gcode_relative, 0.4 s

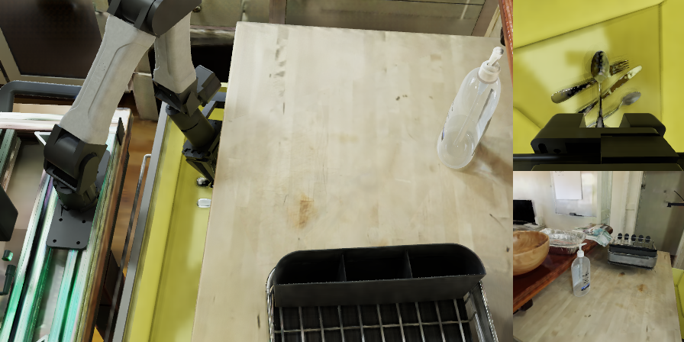R 198 189 -169, 44 -9 -89, 82 -37 44, 16. Camera 357 -538 1001, -5 54 -84, 100 9 0

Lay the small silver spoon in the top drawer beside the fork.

G91 G1 X-8.1 Y12.0 Z-9.2 A4.6 B-2.8 C-15.8 S0.0
